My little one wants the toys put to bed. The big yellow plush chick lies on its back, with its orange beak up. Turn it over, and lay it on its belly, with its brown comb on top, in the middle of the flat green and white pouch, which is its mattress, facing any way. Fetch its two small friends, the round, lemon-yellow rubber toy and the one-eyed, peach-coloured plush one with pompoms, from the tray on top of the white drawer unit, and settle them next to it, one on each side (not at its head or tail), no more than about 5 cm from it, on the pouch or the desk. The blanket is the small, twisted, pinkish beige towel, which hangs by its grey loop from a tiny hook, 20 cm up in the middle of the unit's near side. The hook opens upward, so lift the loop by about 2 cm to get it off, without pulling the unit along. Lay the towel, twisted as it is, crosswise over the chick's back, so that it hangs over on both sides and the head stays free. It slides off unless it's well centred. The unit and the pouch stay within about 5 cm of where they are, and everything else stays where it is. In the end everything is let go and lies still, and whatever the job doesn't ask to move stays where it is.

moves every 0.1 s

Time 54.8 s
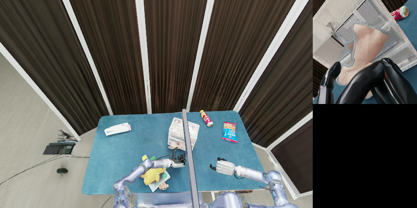C550 R603778342502594534400501505089e636713263 L544791372527510596569567473083e447745302

L502506506
L503506505499499500500
L504504504
L502503502e502496505
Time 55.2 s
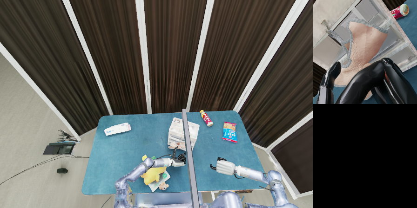C550 R603778342502594534400501505089e636713263 L545792374527510596570567473083e450744304

Le499496505
L499502501
L499502501
L499502501
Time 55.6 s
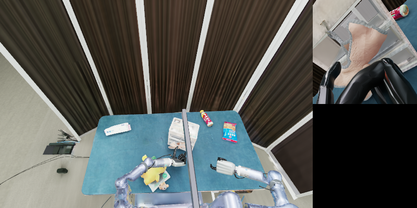C550 R603778342502594534400501505089e636713263 L545792374527510596570567473083e449743305

L499502501
hold
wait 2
L501500503
L502500505
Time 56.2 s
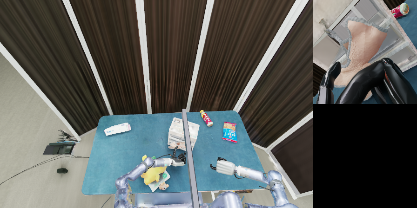C550 R603778342502594534400500505089e636713263 L545793375526510596569567474083e450743306

L504499510
L506499513
L508499516
L509499516e518490514
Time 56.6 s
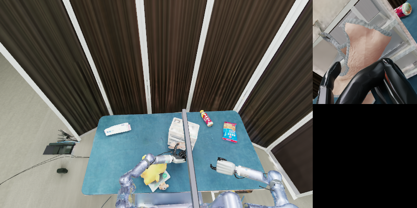C550 R603778342502594534400500505089e636713263 L547793381527510596569567474082e456741309

L508498514499500500492e516489513
L506498513499499500492
L503498510500500500478
L502498506499500499482
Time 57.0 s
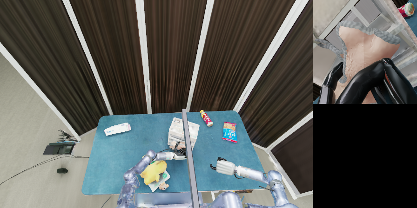C550 R603778342502594534400500505089e636713263 L549792386526511596569567474060e461738313

L500497504499500499478
L498496502500500500484
L496496502500500501479
L497494501500501500483
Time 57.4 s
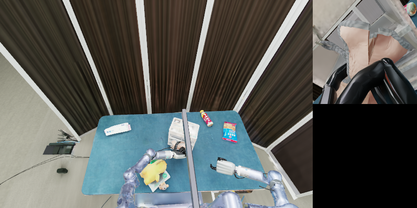C550 R603778342502594534400500505089e636713263 L548791387526511596569567473042e461737314

L498492502500501500473
L498492502500500499474e492493505
L499493501501500499474
L500495500
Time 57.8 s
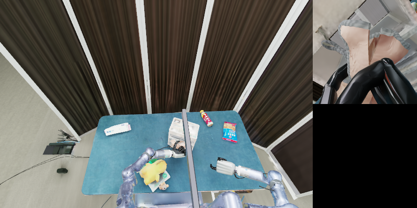C550 R603778342502594534400500505089e636713263 L546789388526511596569567474042e459735315

L501496499
L502496499
L502495498
L501494497
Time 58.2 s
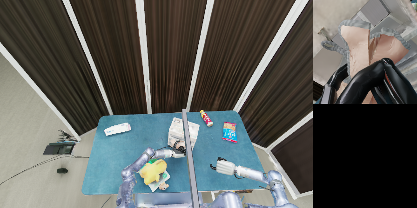C550 R603778342502594534400500505089e636713263 L546788388525511596569567474041e457735315

L500491495
L500489493
L499486491501501500480
L498484489501501500489
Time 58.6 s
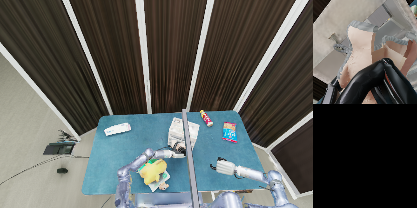C550 R603778342502594534400500505089e636713263 L545784386525512596569567474026e451733315

L497483488501501500489
L496483486501501500489
L495483481
L493483477
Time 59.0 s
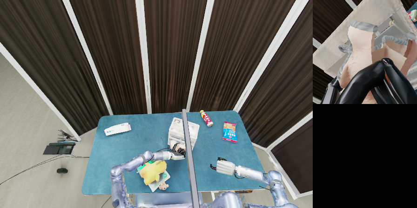C550 R603778342502594534400500505090e636713263 L543778380526511596569567474026e443729316

L493488480
L495492485
L497494488
L499495489
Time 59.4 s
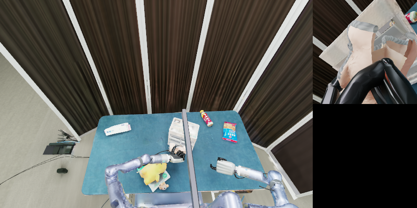C550 R603778342502594534400500505090e636713263 L541775374526511596569568474026e437725315

L499495491
L499496493
L499496493
L499496491
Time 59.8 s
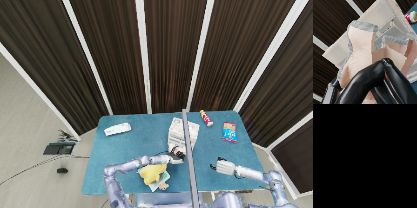C550 R603778342502594534400500505090e636713263 L540774372526511596569568474026e435724315

L500496490
L501497493
L501498496
L501498497
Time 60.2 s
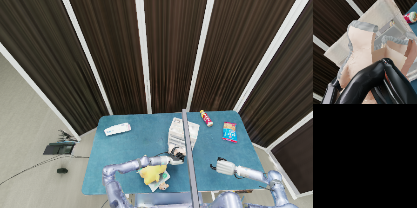C550 R603778342502594534400500505090e636713263 L539774371526511596569568474026e434723315

L502498497
L502498497
L502498497
L502498497
L501498499
hold
